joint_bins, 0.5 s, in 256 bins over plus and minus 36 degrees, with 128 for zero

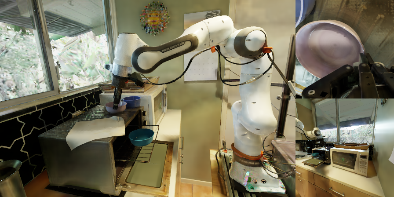R joints 9 -1 9 -106 -10 124 -9, 616 169 298, 32 -5 -95, -48 85 -20, 4. Camera 214 749 498, 35 -91 -24, -93 -35 -5

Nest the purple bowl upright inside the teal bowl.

133 105 134 111 130 121 138 0
